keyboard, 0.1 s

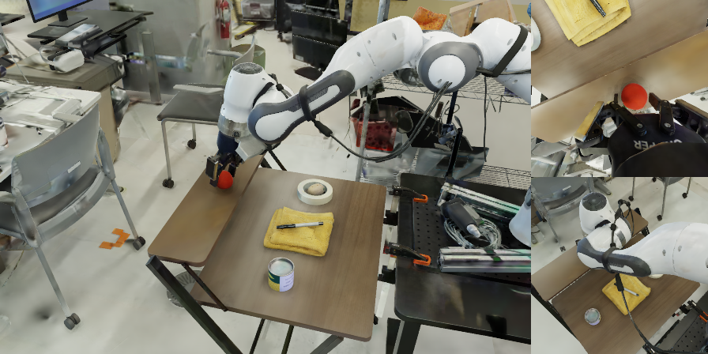R -120 726 1081, -23 97 6, -60 -9 -80, 70. Camera 882, 0 55 83, 100 0 0

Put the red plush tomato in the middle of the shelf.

> r2 z10
